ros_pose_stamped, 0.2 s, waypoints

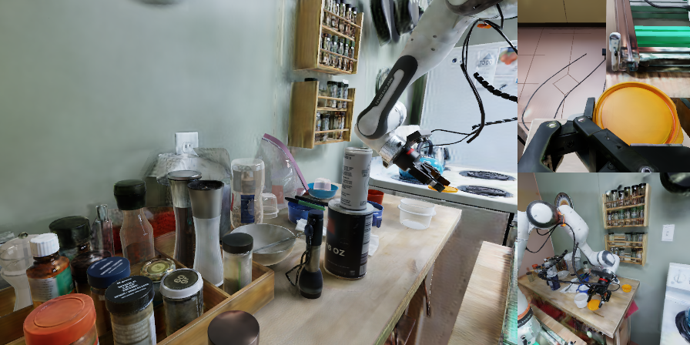R 260 -270 97, -85 0 -52, 0 100 0, 79. Camera 110 721 313, 68 -70 -22, -72 -70 2
pose: {position: {x: 0.2597, y: -0.2701, z: 0.0970}, orientation: {x: 0.002, y: -0.873, z: -0.002, w: 0.487}}
gripper: {position: 0.0787}

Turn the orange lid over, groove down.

pose: {position: {x: 0.2609, y: -0.2716, z: 0.0931}, orientation: {x: 0.002, y: -0.874, z: -0.001, w: 0.486}}
gripper: {position: 0.0552}
